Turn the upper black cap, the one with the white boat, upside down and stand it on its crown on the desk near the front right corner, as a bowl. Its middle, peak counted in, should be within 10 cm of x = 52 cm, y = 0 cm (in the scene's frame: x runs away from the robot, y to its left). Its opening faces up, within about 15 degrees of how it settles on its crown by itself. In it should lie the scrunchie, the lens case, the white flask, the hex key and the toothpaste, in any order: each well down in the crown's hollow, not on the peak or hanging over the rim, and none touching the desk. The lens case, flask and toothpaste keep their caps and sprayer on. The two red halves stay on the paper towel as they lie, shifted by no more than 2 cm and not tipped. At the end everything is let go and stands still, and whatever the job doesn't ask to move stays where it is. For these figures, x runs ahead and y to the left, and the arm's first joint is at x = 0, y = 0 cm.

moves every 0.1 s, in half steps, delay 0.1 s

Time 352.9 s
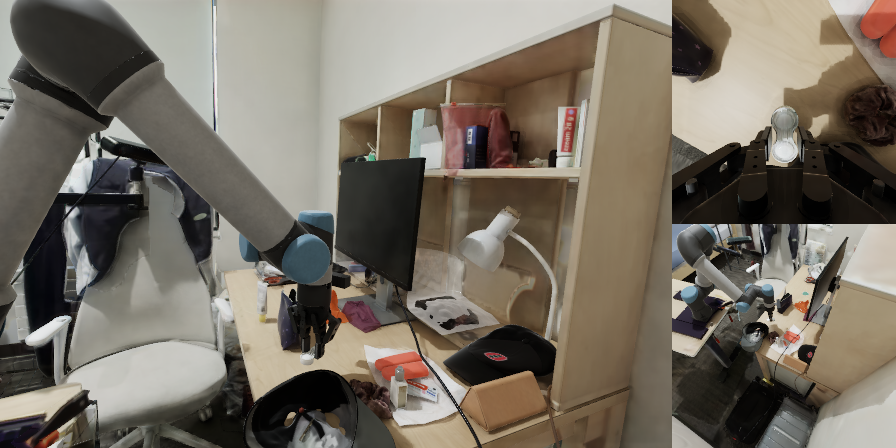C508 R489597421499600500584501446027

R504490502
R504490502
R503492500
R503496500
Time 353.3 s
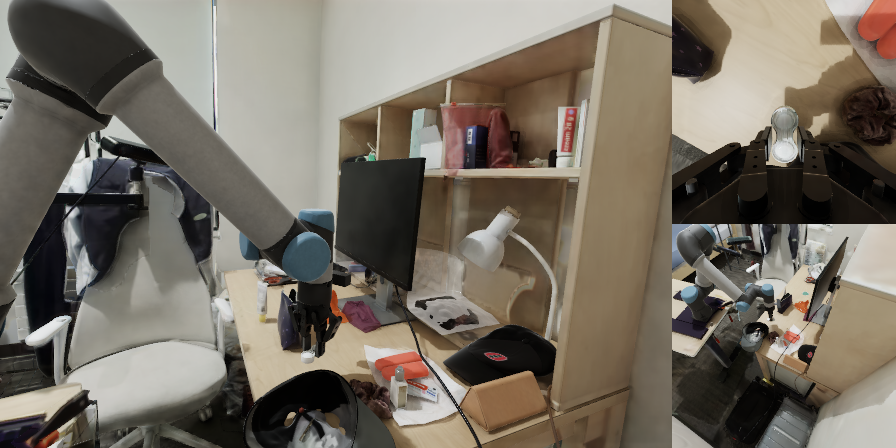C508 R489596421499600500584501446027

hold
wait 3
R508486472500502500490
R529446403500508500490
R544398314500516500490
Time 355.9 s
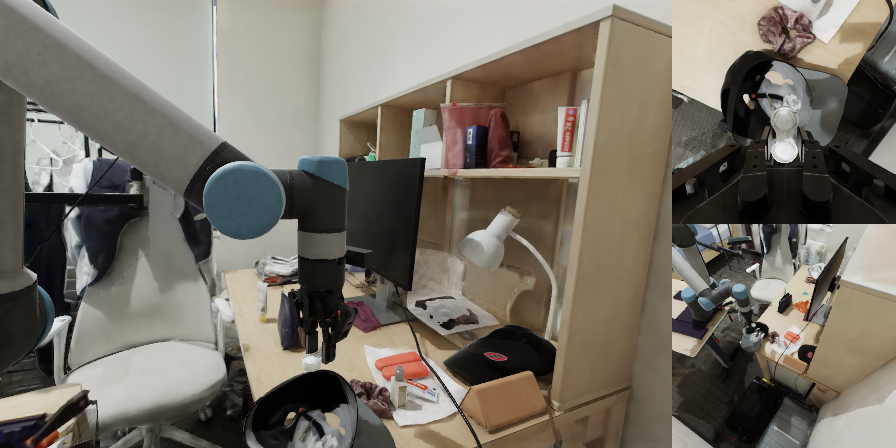C508 R495572375500600500576500435027

R515634503
R508688501
R497710500
R490686498
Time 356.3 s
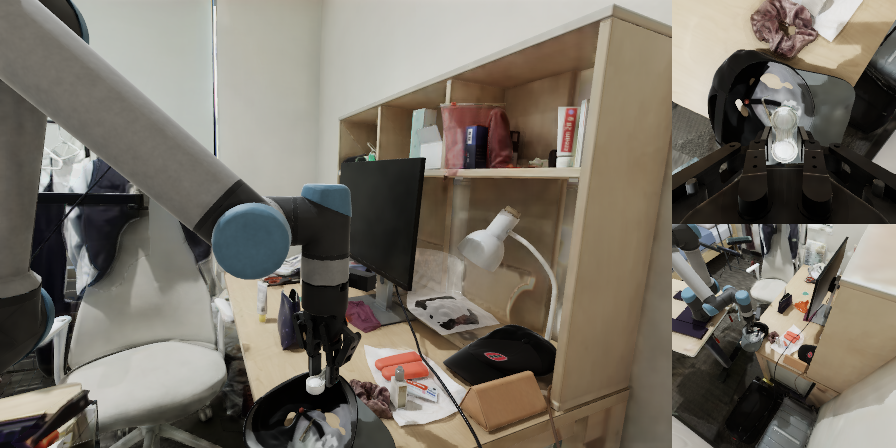C508 R497585376500600500576500435027

R487632497
R490582498
R493542498
R496520498
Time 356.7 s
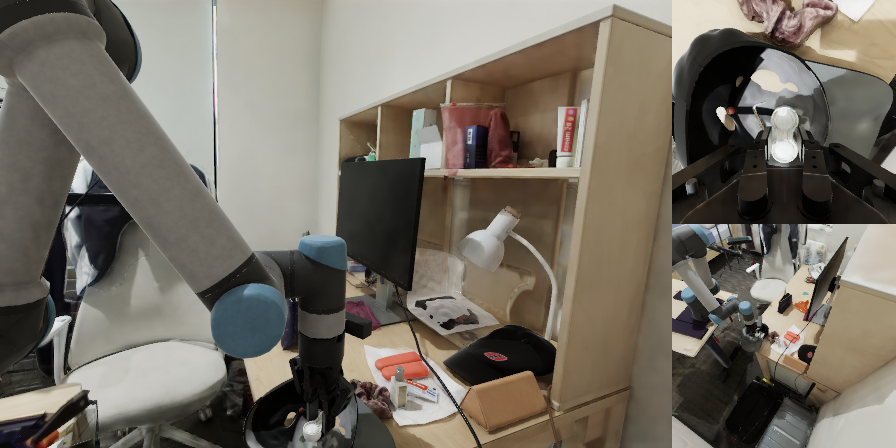C508 R496603376500600500576500435027

R497510500
R499504498
hold
hold
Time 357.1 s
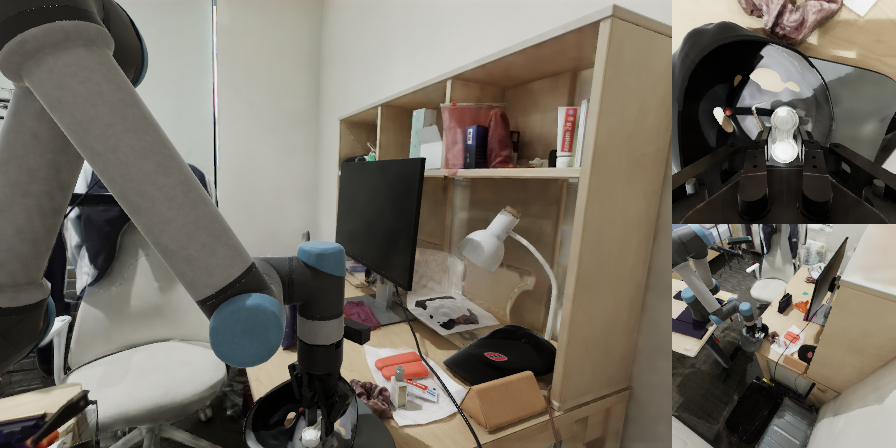C508 R495605375500600500576500435027

hold
R500504500
R500508500
R500508500500500500515
R500508500500500500515
R500506500500500500515
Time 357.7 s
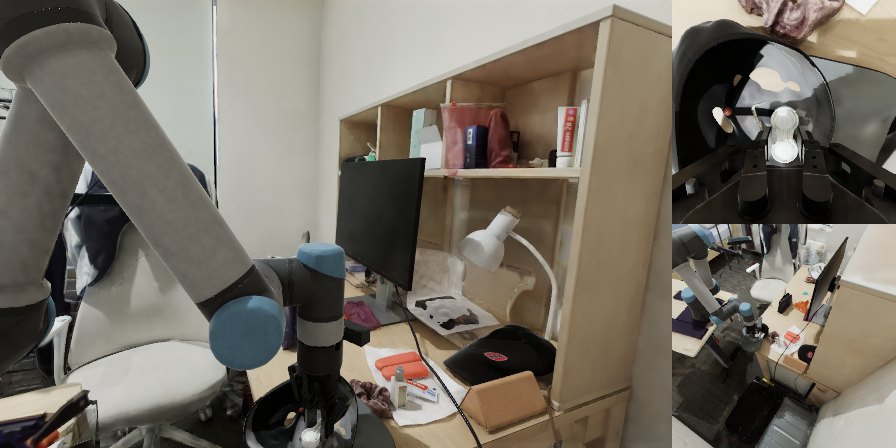C508 R495606375500600500576500435027

R500502500500500500515
R500498500500500500515
R500494500
R500482500
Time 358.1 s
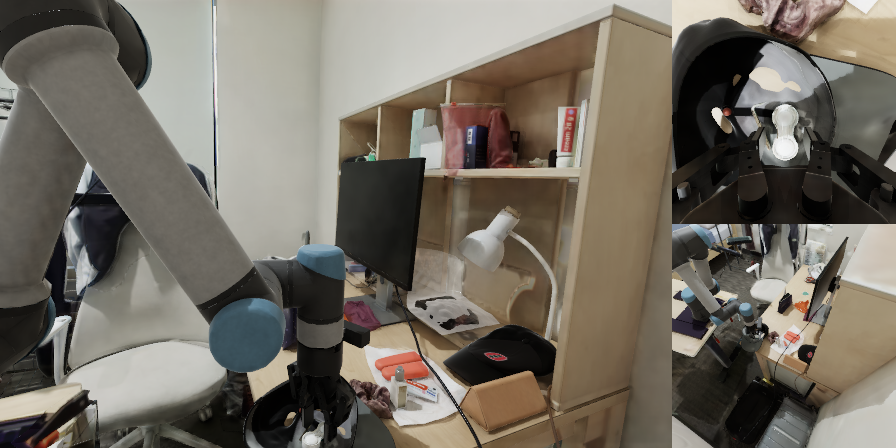C508 R495606375500600500576500435042

R500470500
R503458500
R503450500
R504456502
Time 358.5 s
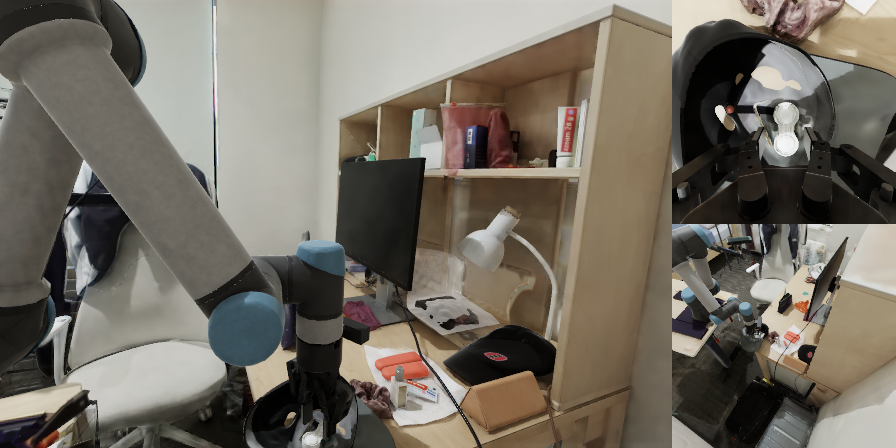C508 R495604375500600500576500435042

R504454502
R504454502
R506456501
R506464501
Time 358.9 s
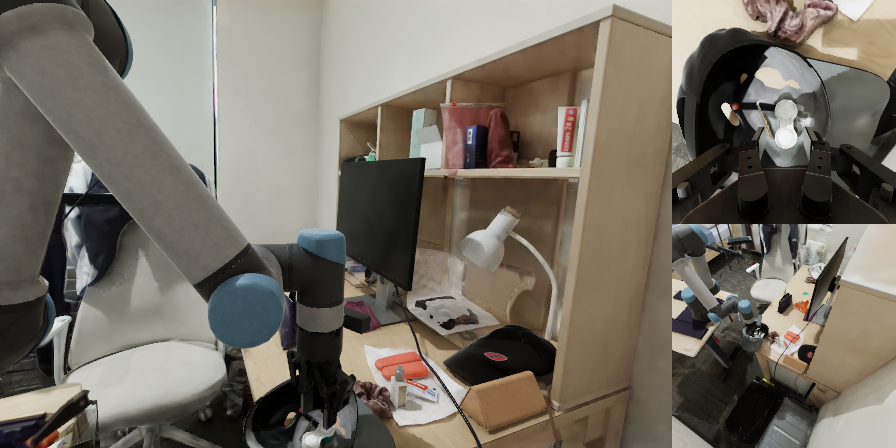C508 R495599375500600500576500435042

R504474502
R503482500
R503488500
R503490500
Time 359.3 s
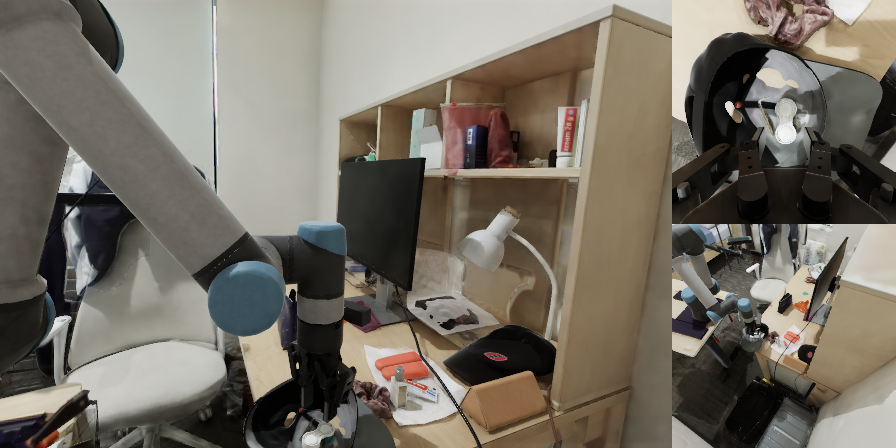C508 R495596375500600500576500435042

R504492502
R503494500
R503496500
hold
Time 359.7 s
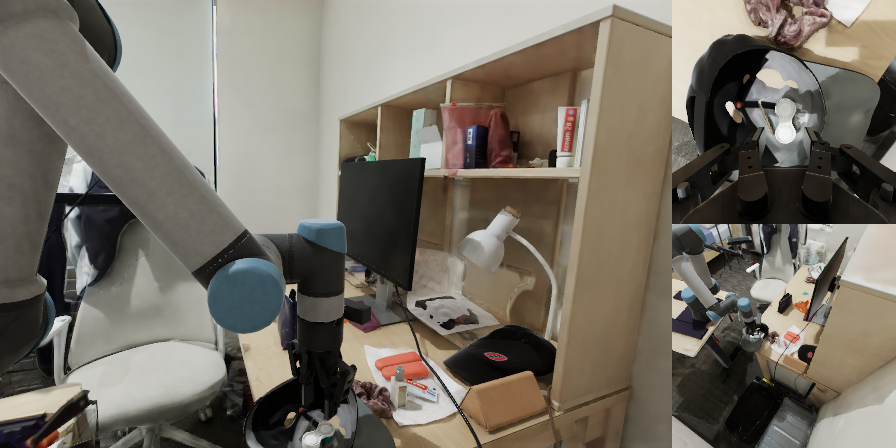C508 R495596375500600500576500435042

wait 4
R506500501498498501500
R519498508494494502500
R540494514487486506500
R563490526479476509500
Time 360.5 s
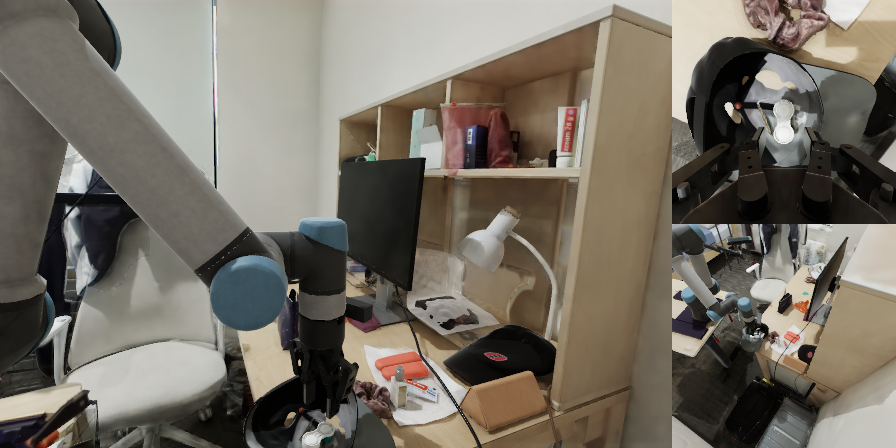C508 R496595376500600499577499436042

R584486540472466513500
R603480556465458514500
R615474571459450516500
R622468586454444517500
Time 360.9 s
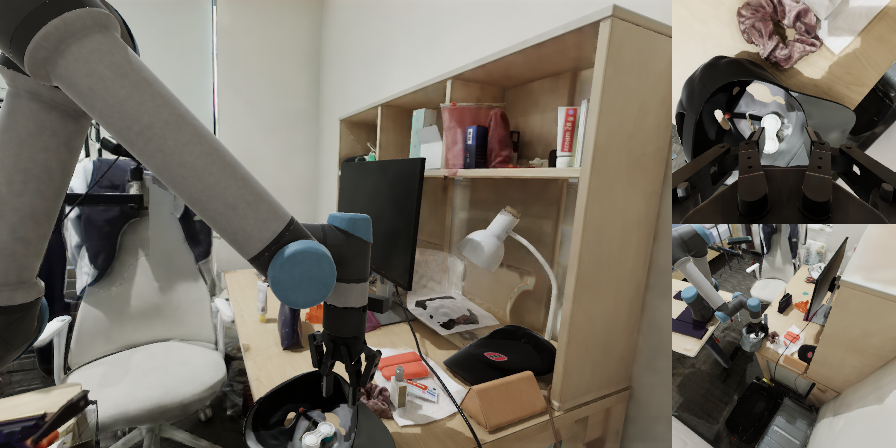C508 R506593380497599489584496446042

R622462599450440518500
R616456609450436518500
R605454616450436518500
R592452619451438517500
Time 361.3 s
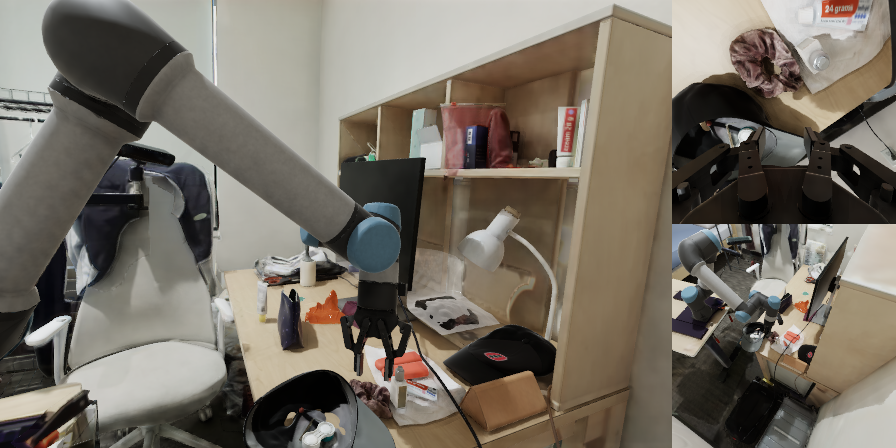C508 R521588390496595468595494469042

R577456616454442517500
R561460605460448515500
R545468590466458512500
R530478568475468510500
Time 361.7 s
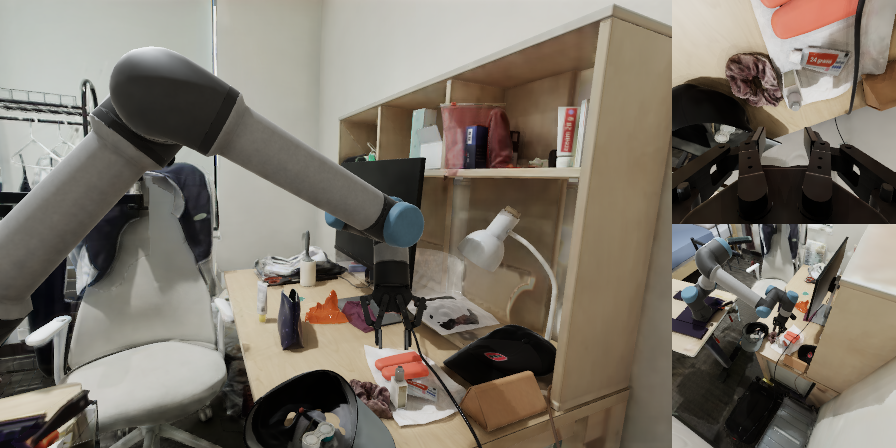C508 R531582404500587450600497494042

R517488546482480507500
R509496526490488503500
R504502515494494502500
R501504507
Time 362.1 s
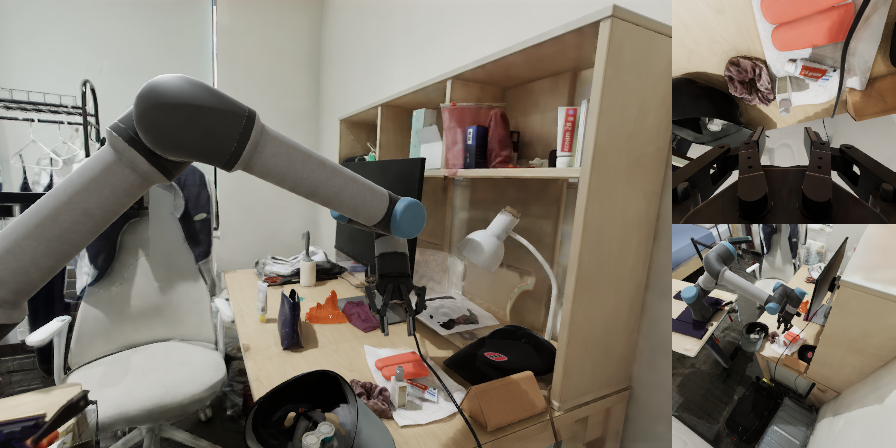C508 R534579410503582443600499504042

R498506504
R497506503
R497506503
R498506501
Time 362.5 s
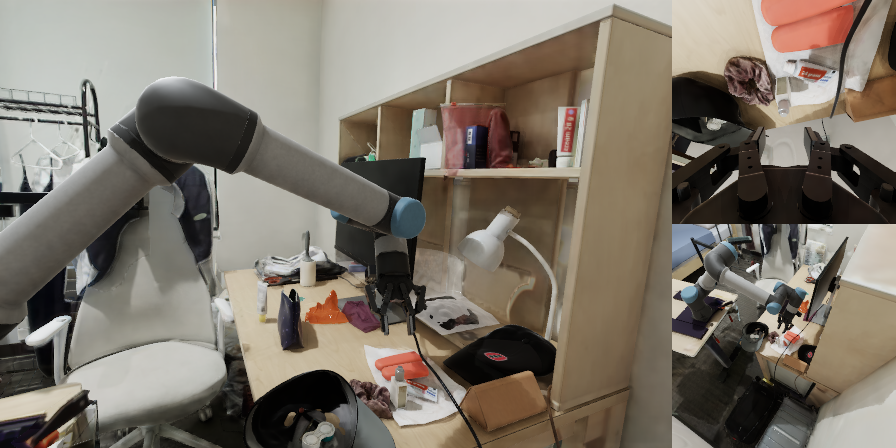C508 R534579411503582443600500505042

R500504500
hold
hold
hold
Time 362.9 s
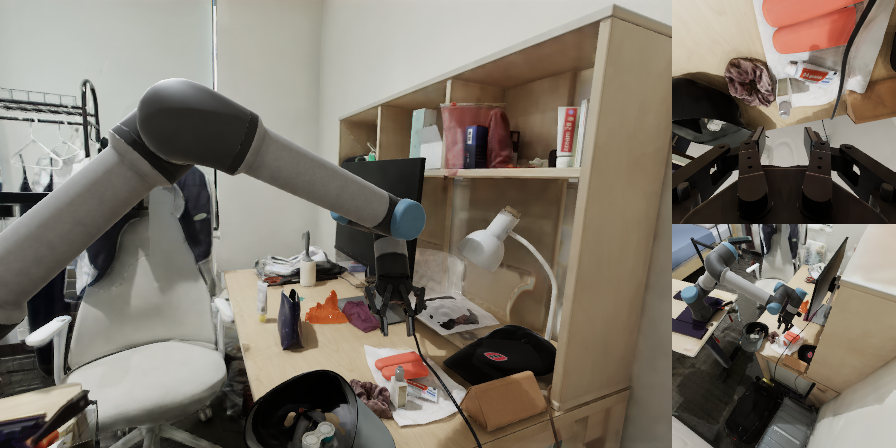C508 R534580411503582442600500505042

hold
R503514495500498500500
R507550484500492500500
R509596467500484500500
R507634448500476500500
R500646438500472500500
R496628441500476500500
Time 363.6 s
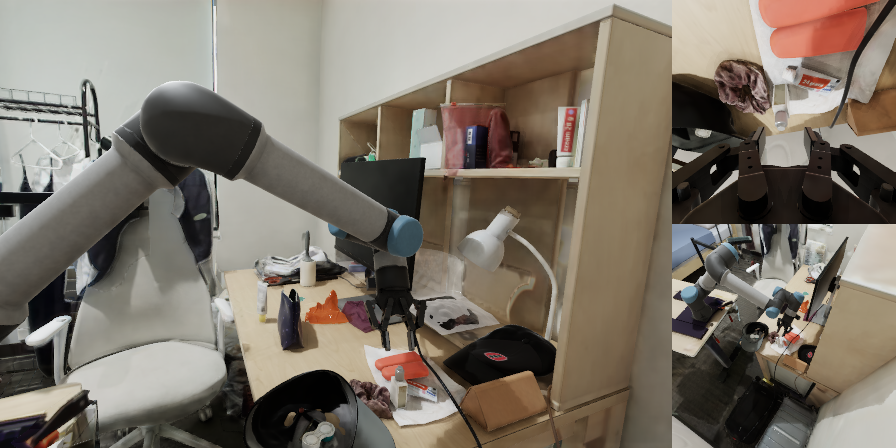C508 R535589408506582443599500511042

R494592455500482500500
R494558471500490500500
R496532483
R497516490
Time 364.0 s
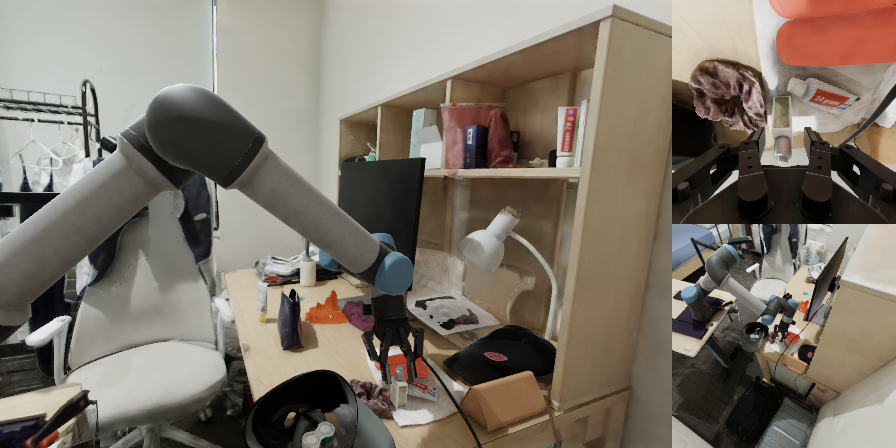C508 R535601403511582444598500519042

R499508493
R499506496
R499504496
hold
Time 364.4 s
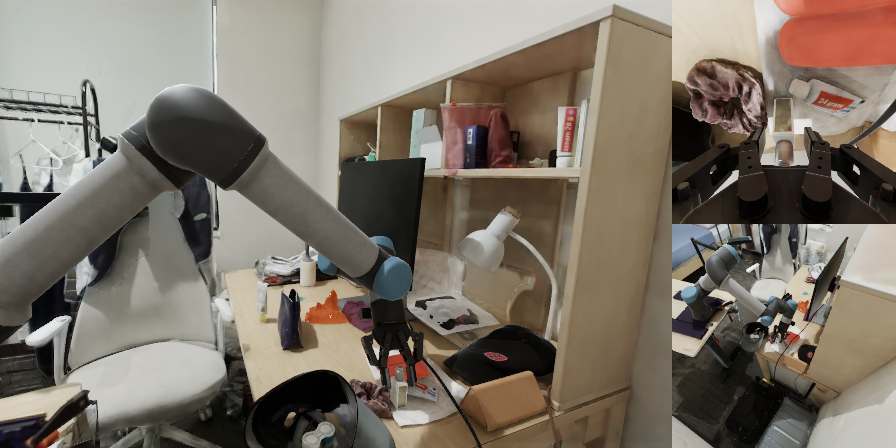C508 R534602402512582444598500520042

hold
hold
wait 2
R501500502500500500460
R501502502500500500460
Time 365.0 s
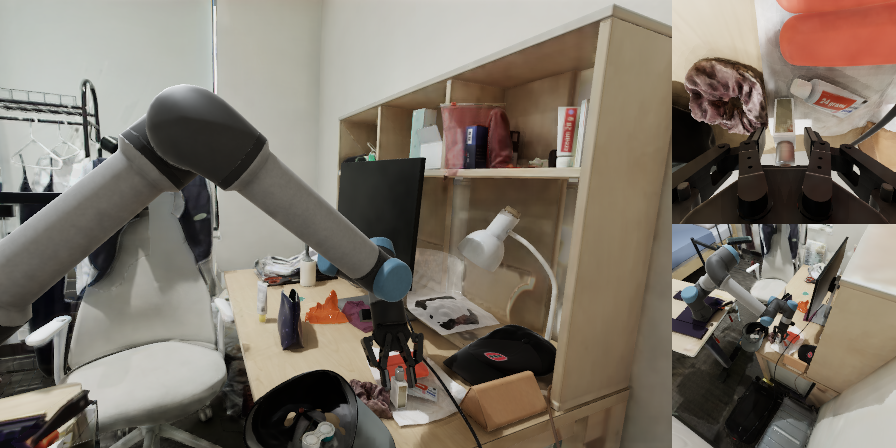C508 R534603402511582444598500520042

R501502502500500500460
hold
R501500502500500500467
R501498502500500500479
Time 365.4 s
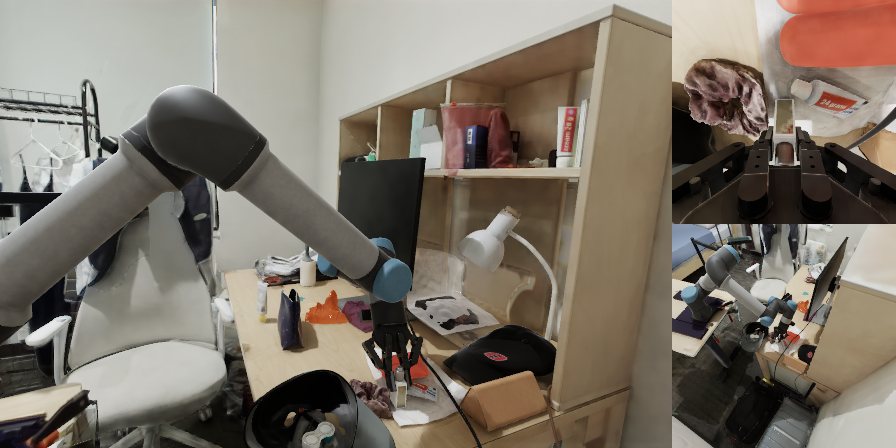C508 R534603402511582444598500520021

R501490502500500500479
R500484500500500500479
R500472500
R500460500
